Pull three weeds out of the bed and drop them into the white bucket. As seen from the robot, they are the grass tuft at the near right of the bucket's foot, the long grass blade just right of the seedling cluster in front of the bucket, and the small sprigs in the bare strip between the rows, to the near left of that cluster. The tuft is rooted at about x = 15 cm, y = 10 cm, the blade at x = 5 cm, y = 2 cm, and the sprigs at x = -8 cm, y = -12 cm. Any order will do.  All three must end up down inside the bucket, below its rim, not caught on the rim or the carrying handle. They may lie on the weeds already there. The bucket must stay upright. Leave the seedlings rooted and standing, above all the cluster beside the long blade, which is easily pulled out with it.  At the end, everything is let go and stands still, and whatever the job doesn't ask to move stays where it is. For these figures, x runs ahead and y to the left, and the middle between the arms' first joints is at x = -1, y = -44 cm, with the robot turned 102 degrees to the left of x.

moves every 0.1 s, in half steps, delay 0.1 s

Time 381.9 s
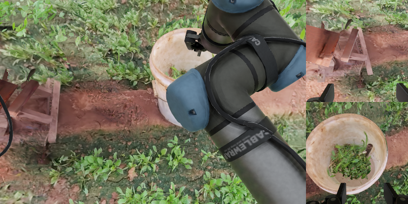C561 R539640365509592537597500476057 L397651331505588547600498493088

hold
hold
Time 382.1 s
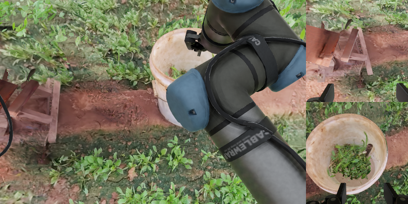C561 R539640365509592537597500476057 L397651331505588547600498493088

hold
hold
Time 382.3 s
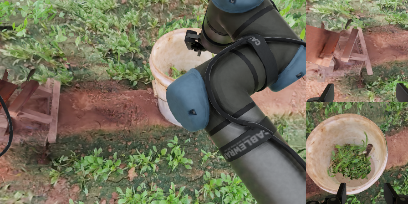C561 R539640365509592537597500476057 L397651331505588547600498493088

hold
